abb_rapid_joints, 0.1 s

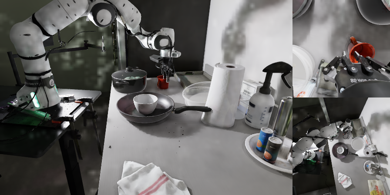R joints 30 60 15 -70 -17 128 15, 578 486 71, 0 1 -100, -55 83 0, 38. Camera 671 -777 503, -17 90 -41, 98 18 -1
MoveAbsJ [29.6,60.0,14.9,-69.7,-17.2,127.9,14.8], vmax, fine, tool0;
g_MoveTo 38.0;

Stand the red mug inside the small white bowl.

MoveAbsJ [29.6,59.9,14.9,-70.0,-17.4,127.7,14.9], vmax, fine, tool0;
g_MoveTo 37.6;
